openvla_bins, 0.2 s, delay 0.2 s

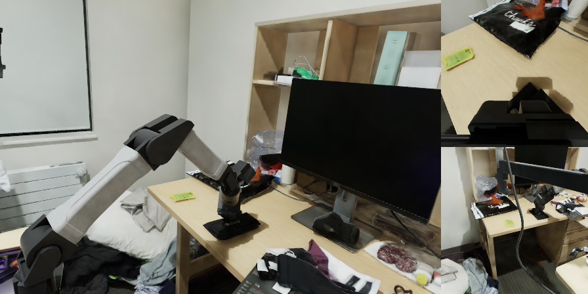R 26 255 924, 0 50 87, 99 10 -6, 0. Camera 509, 7 -96 -27

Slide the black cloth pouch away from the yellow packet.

130 120 127 130 130 126 0
